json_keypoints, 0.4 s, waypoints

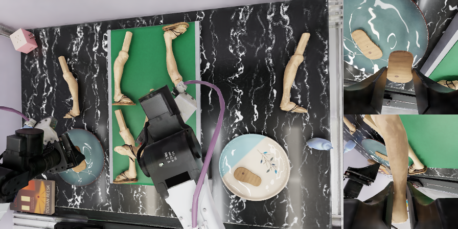R 384 -23 194, 4 52 -86, -54 -71 -45, 20. L 310 247 108, 12 6 -99, 28 -96 -3, 42. Camera 453 -198 705, -1 20 -98, -1 -98 -20
{"right": {"points": [379.6, -85.0, 297.0, 395.3, -8.9, 203.4, 373.3, -37.4, 185.2]}, "left": {"points": [295.0, 239.4, 226.7, 318.5, 217.3, 107.0, 301.1, 277.1, 108.8]}}

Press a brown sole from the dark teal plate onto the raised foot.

{"right": {"points": [379.5, -85.0, 296.9, 389.6, -16.2, 198.6, 378.7, -30.3, 189.6]}, "left": {"points": [277.1, 206.8, 269.9, 311.6, 217.4, 155.0, 312.7, 237.0, 158.9]}}
